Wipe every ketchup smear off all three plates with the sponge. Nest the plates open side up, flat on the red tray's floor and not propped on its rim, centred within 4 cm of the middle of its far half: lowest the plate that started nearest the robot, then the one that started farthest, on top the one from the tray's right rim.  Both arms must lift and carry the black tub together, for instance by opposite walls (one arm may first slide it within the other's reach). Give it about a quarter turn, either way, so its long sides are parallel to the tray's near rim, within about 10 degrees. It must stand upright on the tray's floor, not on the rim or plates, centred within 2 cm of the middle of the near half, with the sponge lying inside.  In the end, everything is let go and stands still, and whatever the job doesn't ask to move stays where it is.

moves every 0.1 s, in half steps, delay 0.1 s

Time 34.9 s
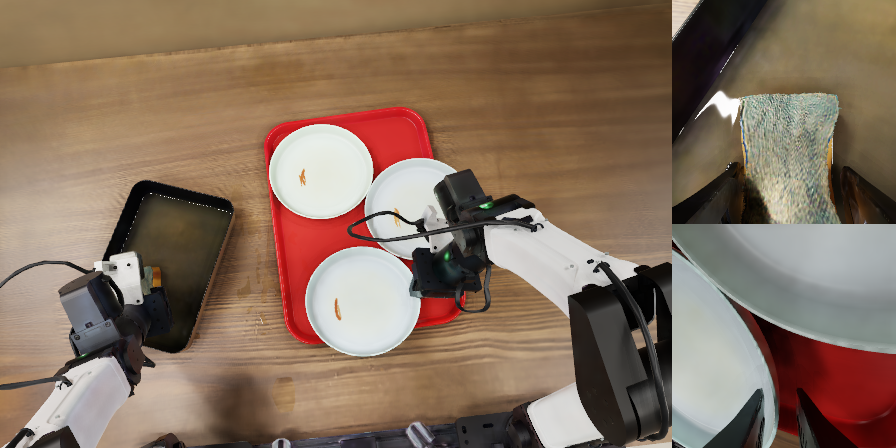C572 R531710288464592484593537504019 L420713289487582555597500523055

R499498503500500500492 L502500499500500500491
R500498504502500499494 L500500500500500500491
R500498504502500499495 L500500500500500500491
R499498503502500499495 L501498502500500500491
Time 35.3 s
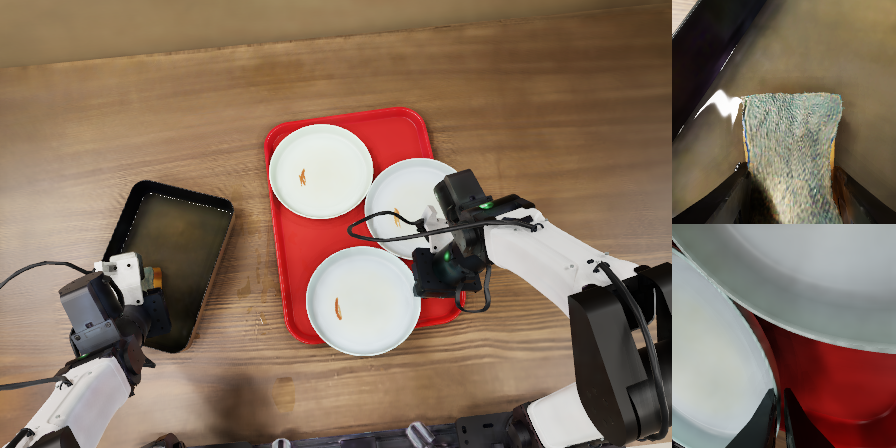C572 R531710288464592484593537504005 L420713289487582555597500523046

L501498502500500500495
L498498501500500500495
L498498501500500500495
R499498503500500500506 L501498502500502500506
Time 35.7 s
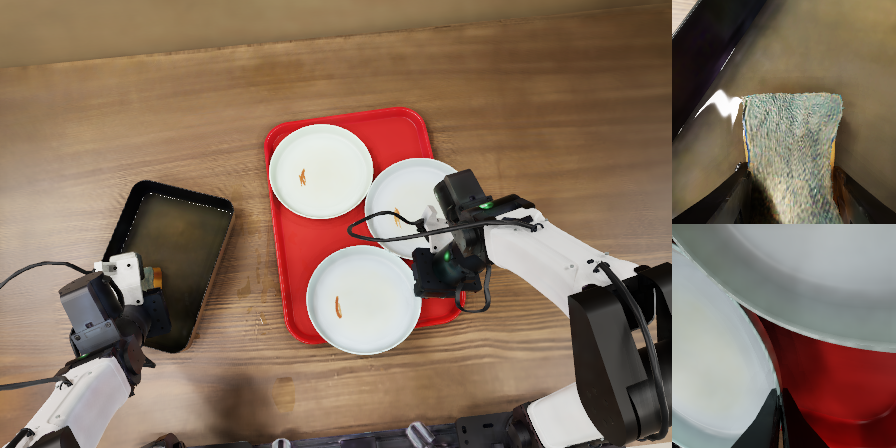C572 R531710288464592484593537504003 L420713289487582555597500523045

L501480502
R500498504 L499464503
R500498504 L496416511
R500498504 L493376520508500503500
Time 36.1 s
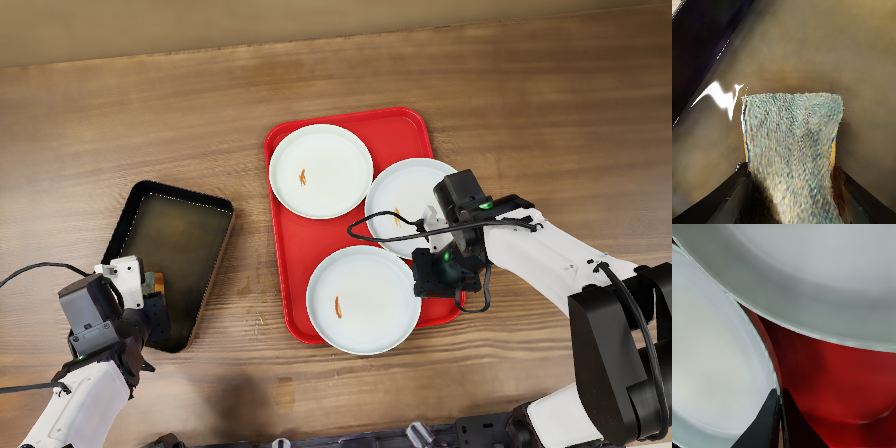C572 R531710288464592484593537504003 L422712286489586550597499523045

R500498504 L509354535518510506500
R500498504 L528362536518520506500
L583402521512544502500
L626428514509562496500
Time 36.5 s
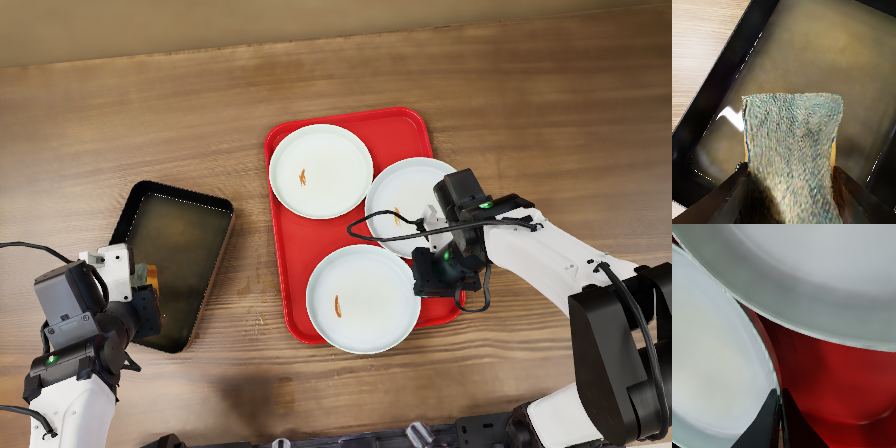C572 R531710289464592484593537504003 L426695286492586551598499518045

L656448509508576494500
L667454509509580492500
L674460504507582491500
L676464501504580489500
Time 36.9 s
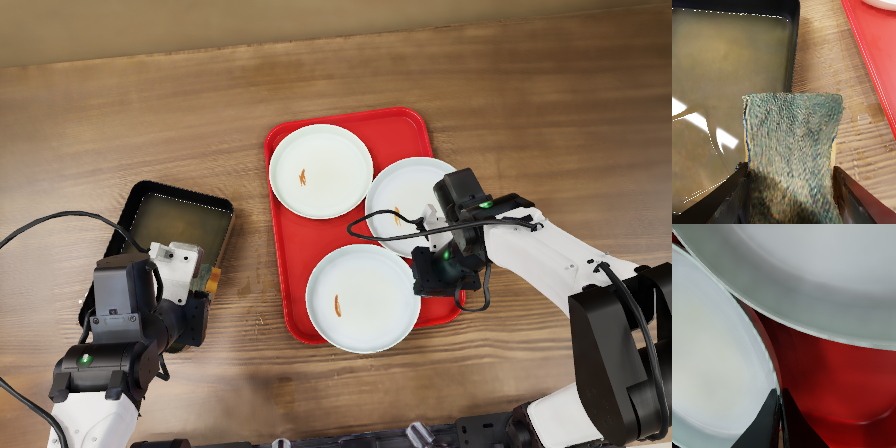C572 R531710289464592484593537505003 L450690285514586549597497478045

L678470498502580488500
L677478496500580489500
L671484499500576489500
L666488501500572489500
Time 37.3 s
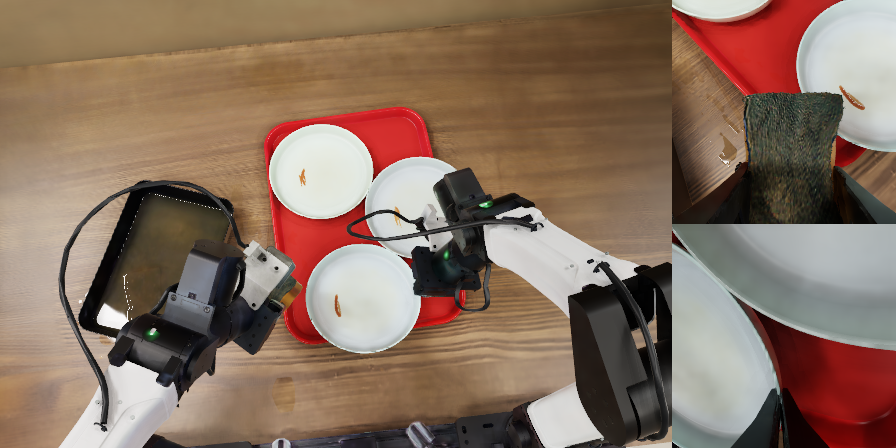C572 R531710289464592484593537505003 L478690282536587534578492438045

L636506507502556488500
L610522514504542489500
L574524514503526492500
L552518515503516492500
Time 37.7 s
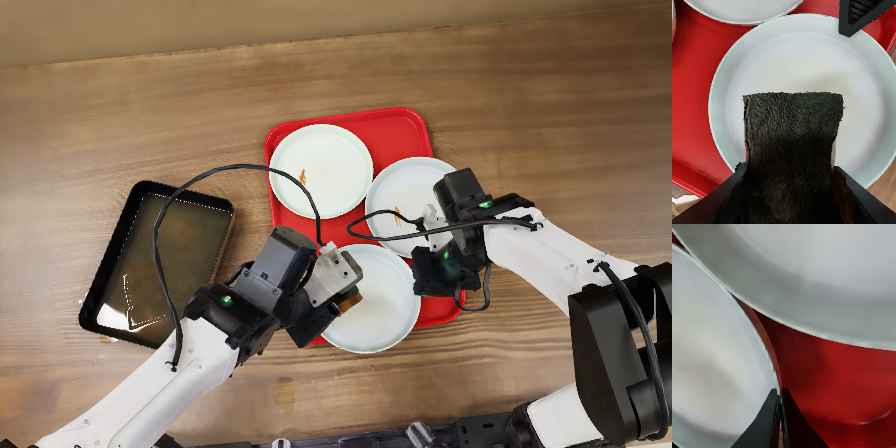C572 R531710289464592484593537505003 L497695283545587521559489420045

L535498516505508491500
L526490511505508491500
L523486508503506492500
L522488506503506492500
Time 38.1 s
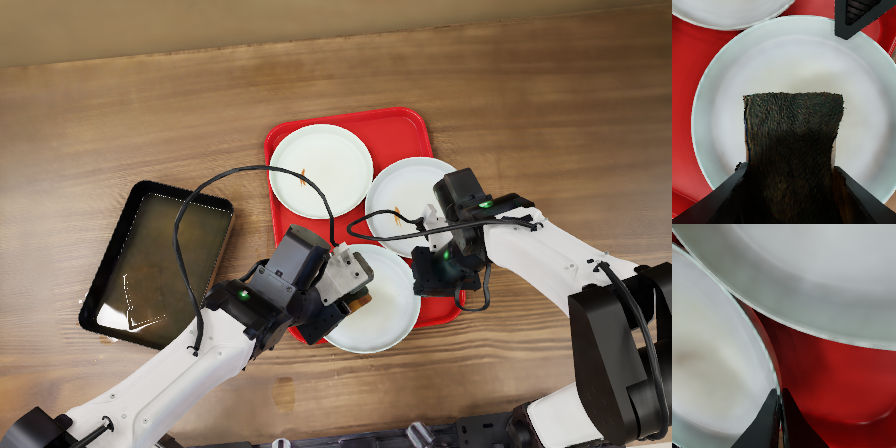C572 R531710289464592484593537505003 L500698284546586520557489418045

L520488507504506494500
L520488507502506495500
L517490504502506495500
L514488507502504495500
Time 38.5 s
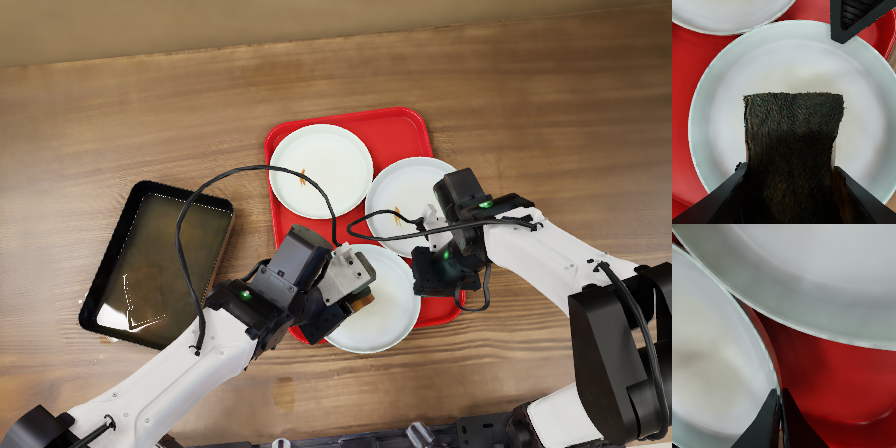C572 R531710289464592484593537505003 L501698284547586520556489418045

L509490505
L506494504
hold
hold
